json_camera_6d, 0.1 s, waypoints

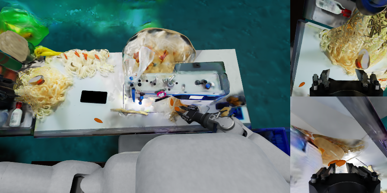R 176 69 912, -57 -22 79, -61 76 -22, 25. L -590 -31 775, 32 15 94, -37 -89 26, 64. Camera 945, 0 -28 -96
{"right": {"position": [0.176, 0.069, 0.912], "rotation": [0.553, 0.610, 0.568, -0.612, 0.759, -0.221], "gripper": 0.025}, "left": {"position": [-0.590, -0.031, 0.775], "rotation": [-0.871, 0.435, 0.227, -0.375, -0.889, 0.264], "gripper": 0.064}}

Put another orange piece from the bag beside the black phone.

{"right": {"position": [0.174, 0.068, 0.910], "rotation": [0.560, 0.601, 0.571, -0.601, 0.769, -0.221], "gripper": 0.016}, "left": {"position": [-0.590, -0.031, 0.776], "rotation": [-0.871, 0.436, 0.225, -0.376, -0.888, 0.264], "gripper": 0.064}}
